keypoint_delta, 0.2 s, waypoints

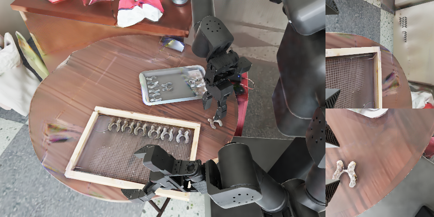R 191 791 590, -2 100 1, 53 1 -85, 54. L -107 713 308, -78 59 21, 25 -2 97, 108. Camera 846, 0 79 61, 100 0 0

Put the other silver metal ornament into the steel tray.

R509503494507501496499499502
